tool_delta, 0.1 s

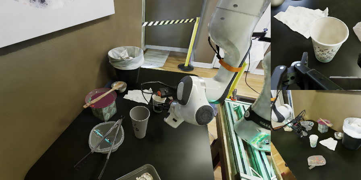R 155 526 565, -19 57 80, 97 0 23, 88. Camera 645, -1 60 80, 100 2 0

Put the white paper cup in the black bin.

R479500538499498500499
